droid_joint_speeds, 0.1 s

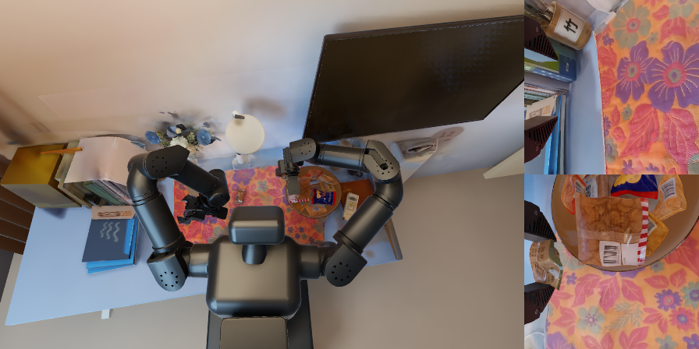R joints -125 -42 129 -114 12 -21 65, 445 -136 181, 32 -6 -95, -7 99 -9, 50. L joints -141 18 -142 -142 129 77 40, 269 327 178, 31 63 -71, -95 22 -23, 67. Camera -154 -27 1282, 47 1 -88, 0 -100 -1

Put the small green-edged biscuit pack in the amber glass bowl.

[-0.06, 0.00, 0.12, -0.15, -0.24, 0.25, 0.15, 0.57, 0.00, 0.00, 0.00, 0.00, 0.00, 0.00, 0.00, 0.36]
